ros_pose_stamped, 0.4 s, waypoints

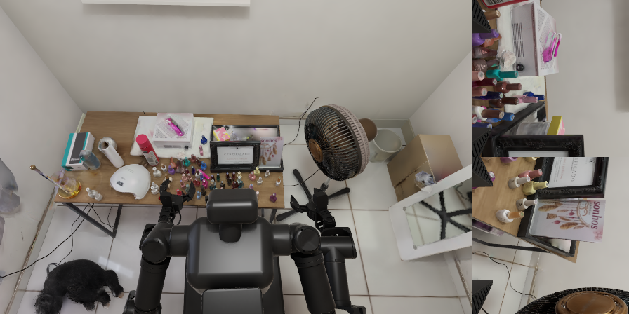R 277 -332 163, 80 23 -55, 29 -96 1, 108. L 375 244 125, 95 -12 -29, -14 -99 -3, 108. Camera -197 -9 1361, 49 -1 -87, -3 -100 0
right_pose: {position: {x: 0.2770, y: -0.3320, z: 0.1628}, orientation: {x: -0.871, y: -0.129, z: -0.469, w: 0.064}}
right_gripper: {position: 0.1078}
left_pose: {position: {x: 0.3749, y: 0.2443, z: 0.1246}, orientation: {x: 0.799, y: -0.064, z: 0.597, w: 0.027}}
left_gripper: {position: 0.1078}

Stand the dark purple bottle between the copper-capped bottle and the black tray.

right_pose: {position: {x: 0.2832, y: -0.2927, z: 0.1482}, orientation: {x: -0.918, y: -0.107, z: -0.380, w: 0.045}}
right_gripper: {position: 0.0622}
